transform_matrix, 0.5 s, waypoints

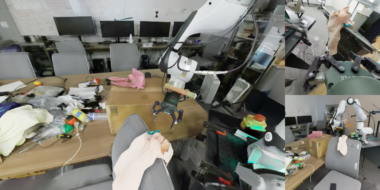R 414 54 318, -2 80 -59, 96 18 20, 80. Camera 336 431 764, 37 -72 -59, -88 -47 3
matrix: -0.269 0.963 -0.022 0.414 0.568 0.177 0.804 0.054 0.778 0.203 -0.595 0.318; gripper: 0.080

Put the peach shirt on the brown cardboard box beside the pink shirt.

matrix: -0.052 0.997 0.059 0.388 0.389 -0.034 0.920 0.075 0.920 0.070 -0.386 0.292; gripper: 0.081
